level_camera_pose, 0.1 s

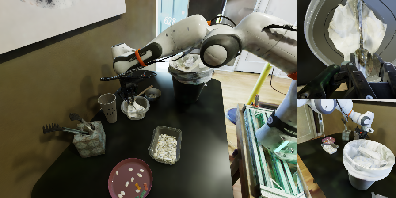R -134 570 717, 10 99 -11, -76 1 -65, 35. Camera 655, -2 61 79, 100 3 0
R466642429510599489424501435035

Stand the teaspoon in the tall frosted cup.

R466631429510599490424501435000
